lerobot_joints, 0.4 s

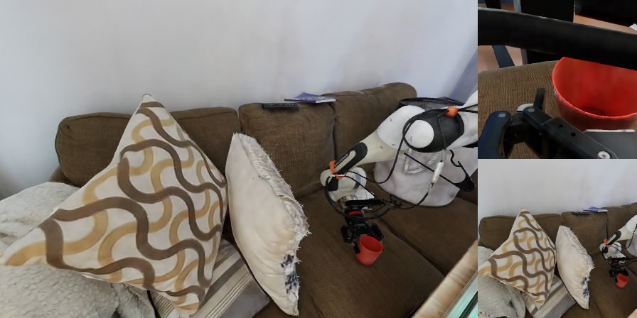R joints -13 90 -2 -70 11 86 2, 291 -35 69, -88 39 -27, 41 91 -1, 88. Camera 138 671 791, 69 -45 -56, -51 -86 6
{"j1.pos": -12.7, "j2.pos": 90.3, "j3.pos": -2.2, "j4.pos": -69.7, "j5.pos": 11.5, "j6.pos": 86.1, "j7.pos": 1.8, "grip.pos": 99}

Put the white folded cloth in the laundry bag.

{"j1.pos": -12.6, "j2.pos": 84.9, "j3.pos": -2.3, "j4.pos": -74.7, "j5.pos": 11.5, "j6.pos": 88.5, "j7.pos": 1.1, "grip.pos": 100}
